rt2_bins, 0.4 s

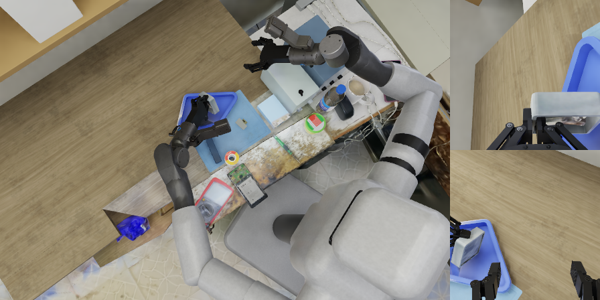R 471 -334 225, 80 21 -57, 25 -97 0, 72. L 540 -181 91, 17 -90 -41, -53 27 -81, 4. Camera 288 112 1173, 9 -16 -98, -84 -54 1

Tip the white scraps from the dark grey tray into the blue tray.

0 128 128 128 128 128 128 0 134 142 126 81 153 154 255
